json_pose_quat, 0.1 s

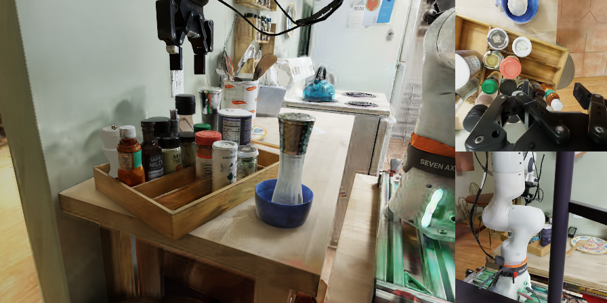R 434 197 259, -11 15 -98, -1 99 15, 71. Camera 122 651 301, 42 -84 -34, -89 -46 3
{"arm": {"position": [0.434, 0.197, 0.259], "rotation": [0.054, 0.010, -0.996, -0.077], "gripper": 0.071}}

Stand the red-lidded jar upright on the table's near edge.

{"arm": {"position": [0.422, 0.147, 0.194], "rotation": [0.082, -0.016, -0.996, -0.018], "gripper": 0.072}}
